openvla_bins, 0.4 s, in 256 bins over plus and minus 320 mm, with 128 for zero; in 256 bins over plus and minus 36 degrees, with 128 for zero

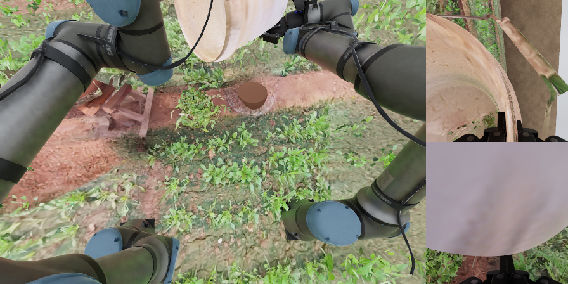R 155 -408 654, -95 12 28, -1 -93 37, 0. L -10 -431 370, 39 -78 48, 10 -48 -87, 9. Camera 775, -3 -37 -93

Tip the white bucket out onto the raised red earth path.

128 128 128 128 128 128 0 127 128 124 126 125 129 0
